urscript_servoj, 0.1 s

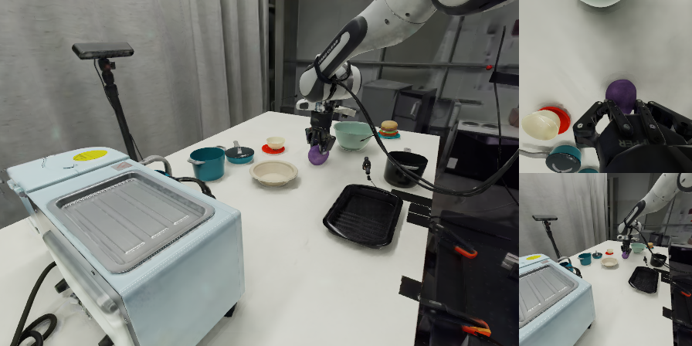R joints -16 42 -15 -94 15 134 -99, 600 -330 28, 0 1 -100, -88 47 1, 37. Camera 294 533 427, 48 -74 -47, -84 -54 -2
servoj([-0.2846, 0.7375, -0.2544, -1.6384, 0.2670, 2.3386, -1.7346])
rq_move(147)

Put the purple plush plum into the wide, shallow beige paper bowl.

servoj([-0.2678, 0.6931, -0.2673, -1.6449, 0.2533, 2.3007, -1.7183])
rq_move(254)
